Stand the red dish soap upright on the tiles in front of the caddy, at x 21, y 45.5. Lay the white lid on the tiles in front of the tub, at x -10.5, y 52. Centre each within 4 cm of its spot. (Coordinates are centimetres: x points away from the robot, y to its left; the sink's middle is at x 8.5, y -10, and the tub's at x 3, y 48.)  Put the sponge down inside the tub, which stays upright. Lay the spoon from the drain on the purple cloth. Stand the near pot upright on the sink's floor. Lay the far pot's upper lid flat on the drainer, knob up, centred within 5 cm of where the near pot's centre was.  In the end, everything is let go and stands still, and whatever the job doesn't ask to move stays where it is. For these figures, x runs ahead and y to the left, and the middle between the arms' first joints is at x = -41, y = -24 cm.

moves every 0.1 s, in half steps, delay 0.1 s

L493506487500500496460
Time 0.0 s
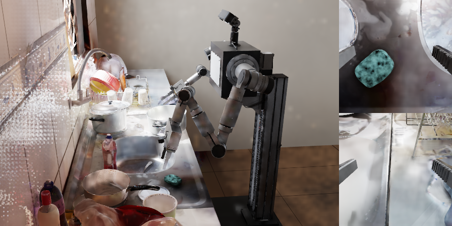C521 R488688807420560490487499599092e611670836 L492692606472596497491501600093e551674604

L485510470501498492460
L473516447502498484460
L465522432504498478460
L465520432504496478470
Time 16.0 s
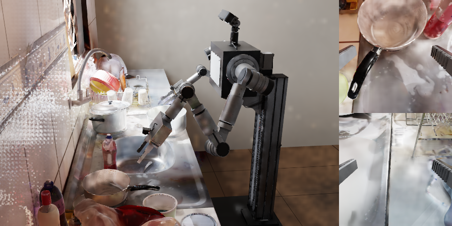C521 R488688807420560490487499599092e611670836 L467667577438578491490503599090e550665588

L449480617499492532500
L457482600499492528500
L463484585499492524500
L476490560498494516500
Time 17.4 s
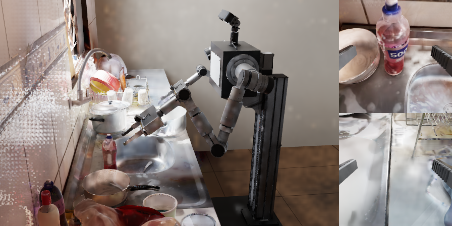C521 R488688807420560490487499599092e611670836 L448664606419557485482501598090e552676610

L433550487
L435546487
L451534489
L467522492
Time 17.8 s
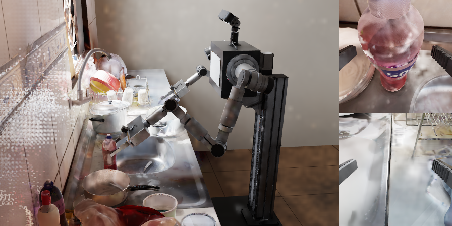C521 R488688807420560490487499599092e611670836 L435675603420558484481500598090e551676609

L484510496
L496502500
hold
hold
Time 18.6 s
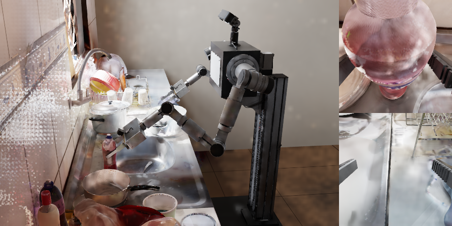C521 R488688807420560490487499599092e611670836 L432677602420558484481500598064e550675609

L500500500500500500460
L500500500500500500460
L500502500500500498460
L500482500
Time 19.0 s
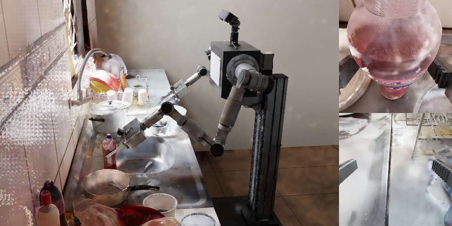C521 R488688807420560490487499599092e611670836 L432677602420558484481500598059e550675609

L500460500
L498424500
L498398500
L501392472500498502490
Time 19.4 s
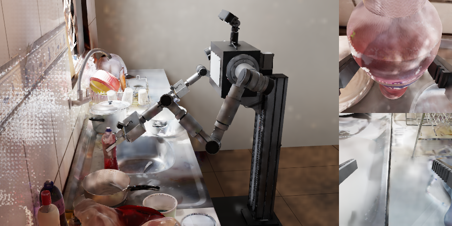C521 R488688807420560490487499599092e611670836 L433667602421559484481500598059e544671608

L506400444500494502490
L510442405498488502490
L515480379500486500490
L518498369500486500490
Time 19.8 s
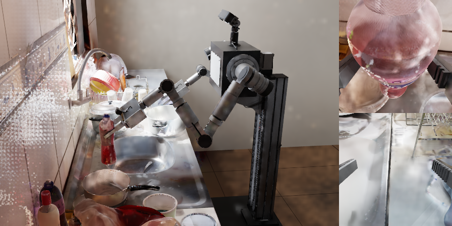C521 R488688807420560490487499599092e611670836 L434651587421558480475500597059e536662602

L518498371500486500490
L518500369498486500490
L518498369498486500490
L518498369500484500490
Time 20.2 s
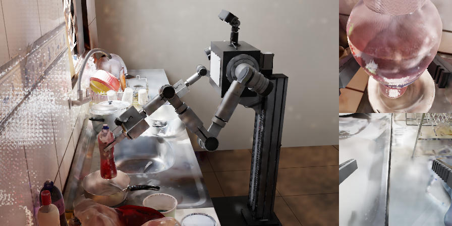C521 R488688807420560490487499599092e611670836 L437652560424558472465500594059e540660591

L518498369500484500490
L517512379500486500490
L516526387500488500490
L509562435500492500490
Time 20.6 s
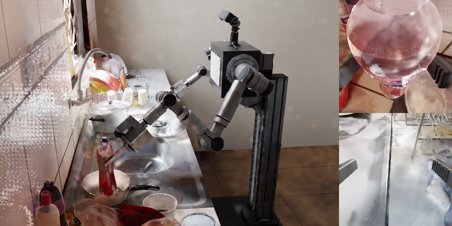C521 R488688807420560490487499599092e611670836 L441653533427558463455500589059e544658583

L504590476
L502588496
L502568498
L500544500
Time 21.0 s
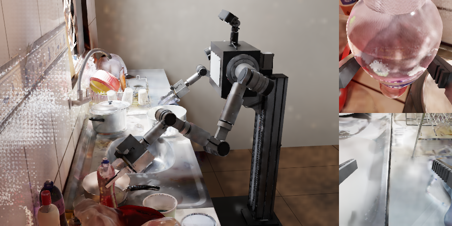C521 R488688807420560490487499599092e611670836 L442670527428558462453500588059e550663584

L500534500
L500518500e510504497
L500506500
hold
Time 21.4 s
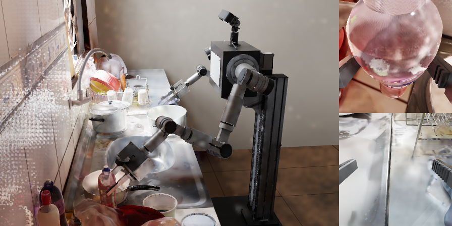C521 R488688807420560490487499599092e611670836 L442676527428558462453500588059e552665585

hold
hold
L500498500500500500533
L500498500500500500533
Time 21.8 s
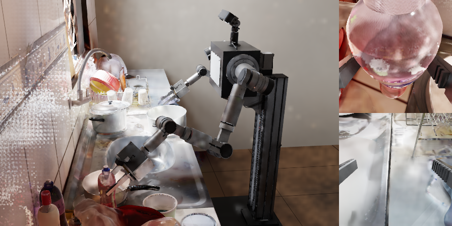C521 R488688807420560490487499599092e611670836 L442675527428558462453500588061e553665585

L515488508500500500528
L529478515500502500515
L553460528
L572444540
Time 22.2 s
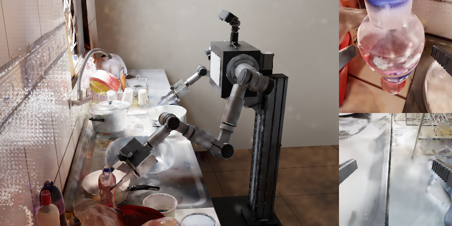C521 R488688807420560490487499599092e611670836 L446670530427557462454500589090e554666584

L572454566499512494460
L563466587497526490460
L537492610496544483460
L515512624494558479470
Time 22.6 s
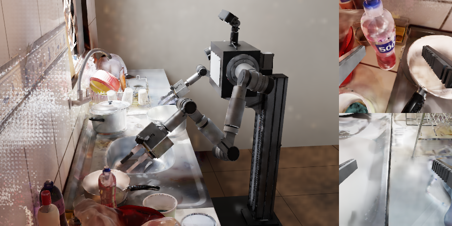C521 R488688807420560490487499599092e611670836 L459661545426561471467504594062e560667582

L510520630492564477482
L510520630492564477493
L509520630494562477500
L509518630494562477500
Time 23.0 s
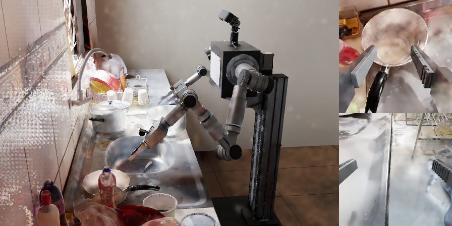C521 R488688807420560490487499599092e611670836 L462666573431572502514511598041e559663576

L509518630492564477500
L509516630492564477500
L509518628492562477500
L509522628494562479500
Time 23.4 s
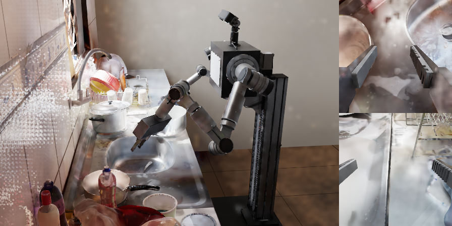C521 R488688807420560490487499599092e611670836 L464670600452584526559509580040e549655575

L507528627494564479500
L507532625492564477500
L503538623491558487500
L501542623492554497500
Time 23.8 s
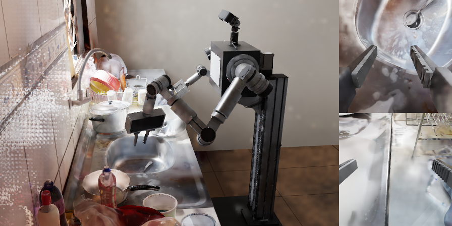C521 R488688807420560490487499599092e611670836 L466677627481591537590501544040e535648582

L501554621492552499500
L500556617492550499500e459504582
L500560615492550499500
L500564615492550499500
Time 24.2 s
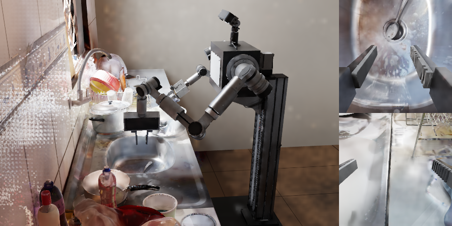C521 R488688807420560490487499599092e611670836 L466690652497593536600501506040e525647598

L499574606492550499500
L500580599492552499500
L502594581496532500500
L501604566498512500500
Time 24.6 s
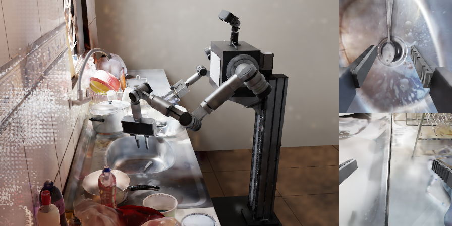C521 R488688807420560490487499599092e611670836 L466706674509595531596500471040e518645616

L506600543
L505586527
L505564515
L503542508
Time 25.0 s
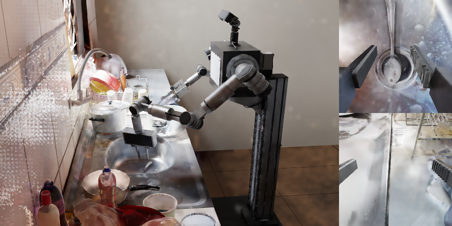C521 R488688807420560490487499599092e611670836 L466726681510595529595500468040e519648625

L502518504
L500504502
hold
hold
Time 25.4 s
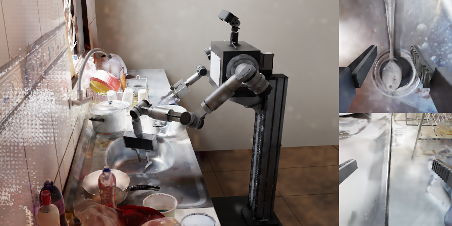C521 R488688807420560490487499599092e611670836 L466729682510595529595500468040e520648627

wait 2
L498520502
L494540503500498500500
L493548505
L495550506500498500500
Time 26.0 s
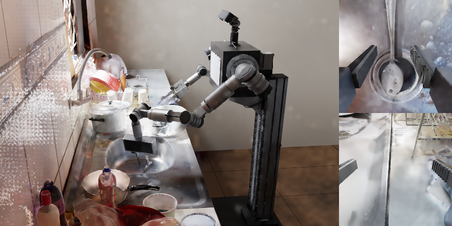C521 R488688807420560490487499599092e611670836 L466736682510595529595499468040e519648630

L498540504
L500534502
L500518502
hold
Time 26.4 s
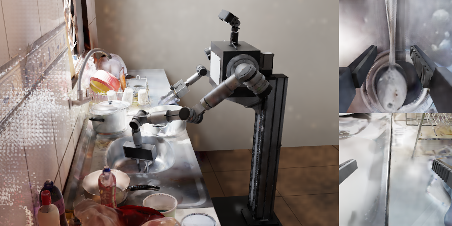C521 R488688807420560490487499599092e611670836 L465744683510595529595500469040e519646635

hold
hold
L500500500500500500460
L500500500500500500460
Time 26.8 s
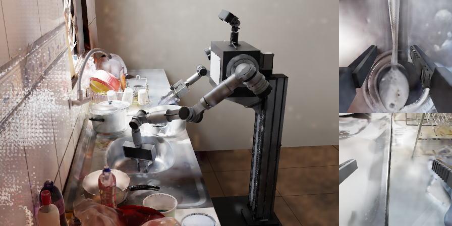C521 R488688807420560490487499599092e611670836 L465744683509595529595500469035e519645636

L500500500500500500470
L500500500500500500483
L500500500500500500492
L500500500500500500493
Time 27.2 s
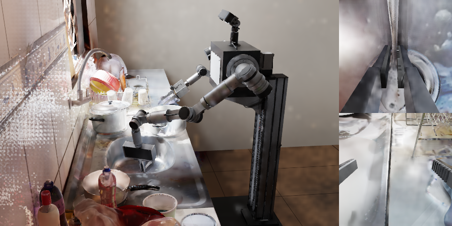C521 R488688807420560490487499599092e610670836 L465744683509595529595500469008e519645635

L500500500500500500493
R492482497500496496460 L500480500
R485466494503492492460 L500458500
R469432489503482488460 L500424500
R459408484504476484473 L498398496
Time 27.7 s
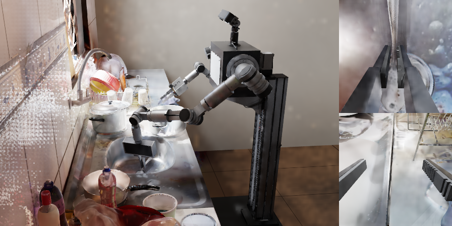C521 R486684806424564487483500599062e594674838 L465736684510595530595500469008e519646632

R458394459508470485486 L488380495
R461396436508464483495 L480372496
R478420405505460490500 L468368497
R494446383502460500500 L462368496
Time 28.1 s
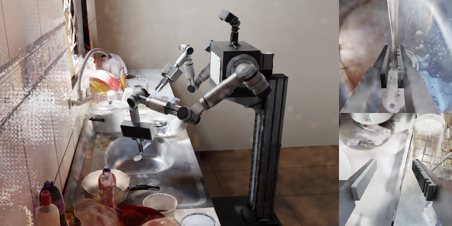C521 R479664795438574474461500592043e536672838 L462712683510595529595500469008e516641627

R509476372500462500500 L476368499
R514488371500466500500 L491366509
R518494369500466500500e464488436 L534386522502506500493e495480514
R518494369500466502500e472488437 L571402534502512500493e505514513
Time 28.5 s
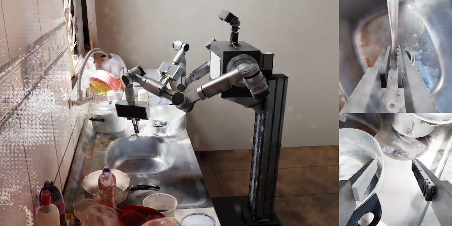C521 R481660768448574459437500578043e519667823 L459684684510595529595500468008e511627629

R518494371500468502500 L581432533500512498493
R518492369500468500500 L573448530500510500493
R518492371500466500500 L554466522500508500493
R519494373500466500500 L537478514
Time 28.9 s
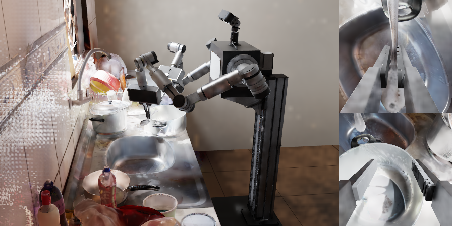C521 R485658738461574446418499558043e514664807 L476669691513595529592500460008e512630631

R517496391498472500500 L517488508
R514496407498478500500 L504498502e505508513
R509496437500484500500e505494450 Le505508513
R507496456500488500500e506498458
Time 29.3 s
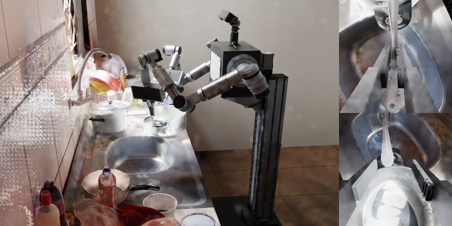C521 R487658720470574440410500544043e513662798 L478668692513595528592500460008e512631633

R504498478
R501500494
hold
hold
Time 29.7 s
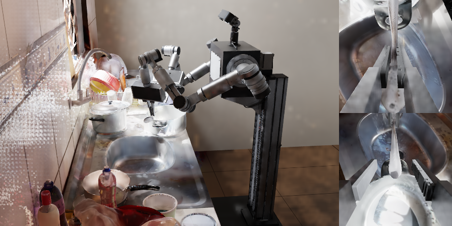C521 R488657715473574439409500541043e514662793 L478668692513595529592500460008e512632633

R495514489
R490526477
R485538468
R482546462
R485540468
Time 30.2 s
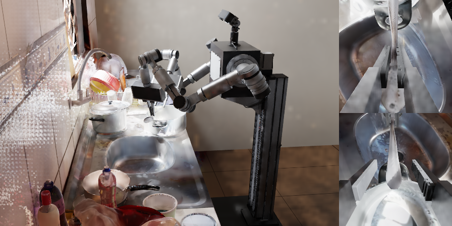C521 R485663710472574439409500541043e516664793 L478668692513595529592500460008e512632633

R488528477
R495514487502500500460e511506489
R500504498502500500460e507504491
R500500500500500500468
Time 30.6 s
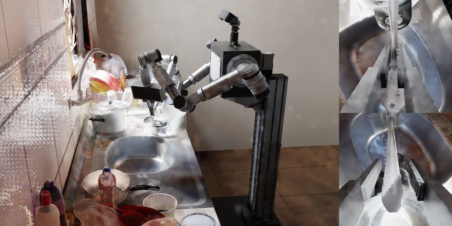C521 R483668706472574439409499541025e518666792 L478668692513595529592500460008e512632633

R500500500500500500481
R500500500500500500485
R500500500500500500485
R500500500500500500485
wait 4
L502500500500500500540
L502500500500500500540
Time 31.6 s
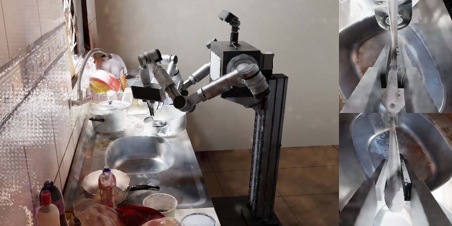C521 R484668706472574439409499541015e519667792 L478668692513595528592500460011e512631633

L497482494500500500534
L495464489500500500522
R500500518 L492448461502498500540
R502500538 L489442434502498498540
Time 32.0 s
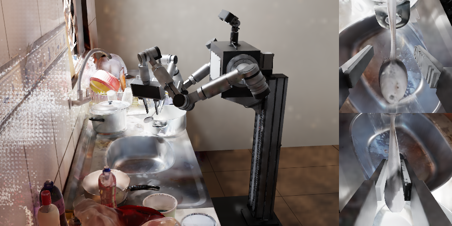C521 R484668706472574439409499540015e519667793 L478663690514595529591499460053e512629632

R505502571500496500490 L488458402504496498533e497494453
R508502595500492500490 L490474382506494499520e502510438
R508502613500492500490 L489482374506494497508
R507500623500494500490 L489480376506494499500
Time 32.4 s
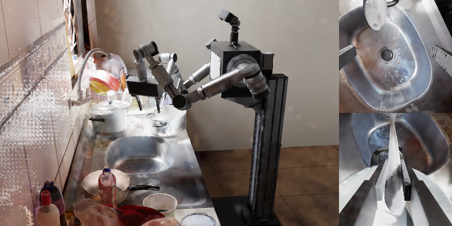C521 R485668722475574438407499537015e520669804 L475655669514594533592500462090e511627621

R509502628500494498490 L491480378506494499500
R509502628502492498490 L491480378506494497500
R509500628502492500490 L491482394506494499500
R509500630500494500490 L493484413504496498500
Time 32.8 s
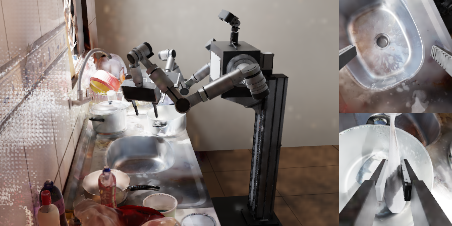C521 R487668749479574436405499531015e524671823 L473651643514591538594500465090e513625606

R510502630500494498490 L496490439
R511502628500492498490 L496492461502498500500
R509500628500492500490 L498496480
R509500628502494500490 L501500494
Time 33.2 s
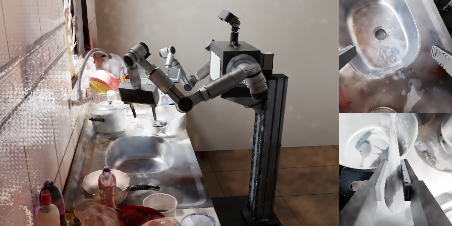C521 R489668776483574435403499525015e533670841 L472649632514591540594500467090e514622599

R511500628502494498490
R511500628500492498490
R511504626500492498490
R511508626500494498490
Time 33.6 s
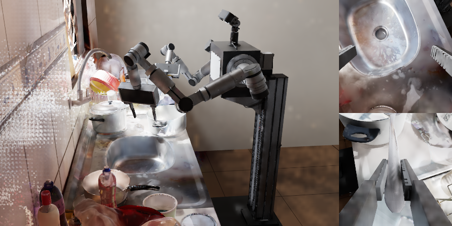C521 R491668803487575435402499519015e542665857 L472649631514591540594500467090e514622598

R511518626
R511528624502498498490
R512538620
R510544618502502498490
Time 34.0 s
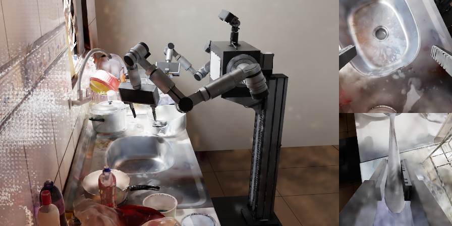C521 R493673829489575435401499515015e552658868 L472649631514591540594500467090e514622598

R512548618504502498490
R512550618
R510552612
R509552606502502498490
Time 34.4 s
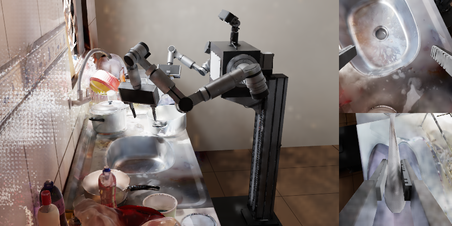C521 R495683854490576436401499515015e559652875 L472649631514591540594500467090e514622598

R504556577
R499558548
R499548524
R499534506
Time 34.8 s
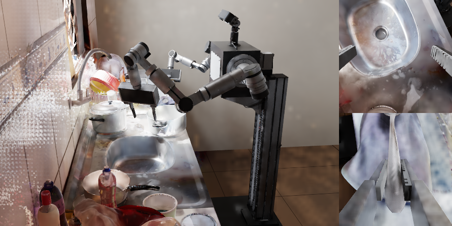C521 R496695869490578438401499516015e559647878 L472649631514591540594500467090e514622598

R500518500
R500506500 Le501494492
Le501494492
hold
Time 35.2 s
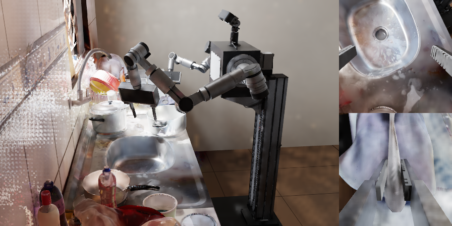C521 R496698869489577438401499516015e559648877 L472649632514591540594500466090e515621597

hold
hold
R500500500500500500517
R500500500500500500517
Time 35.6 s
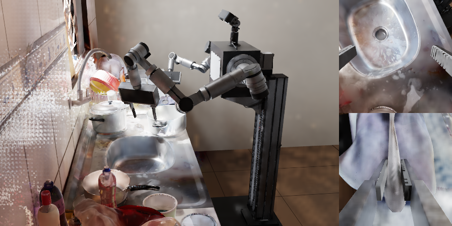C521 R496698869489578438401499516017e559648877 L472649632514591540594500467090e515621597

R500480500500500500513
R500460500
R497442474502512500518
R492430447504526498518
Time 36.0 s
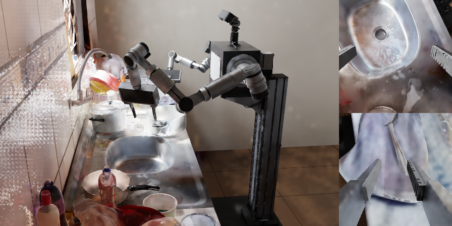C521 R496693868488578438402500519036e560648877 L472649632514591540594500467090e515621597

R491440413504540498509
R487452390504550498500
R490460380504554498500
R488460380506554499500
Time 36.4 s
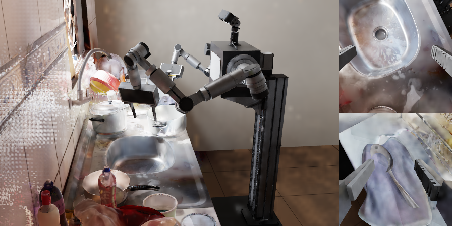C521 R493680849471580448413501550049e568655872 L472649632514591540594500467090e515621597

R491466378506550499500
R491472378504548498500
R495480375500536498500
R497486373496526496500e415504483
